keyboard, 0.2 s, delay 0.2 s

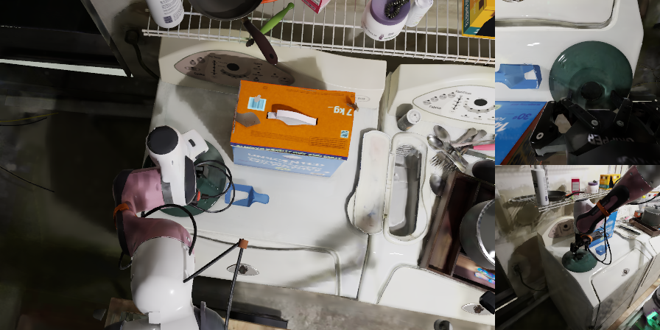R -182 1344 272, 1 100 -2, -99 1 15, 88. Camera 1401, 0 98 22, 100 0 0

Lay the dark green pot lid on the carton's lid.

> f2
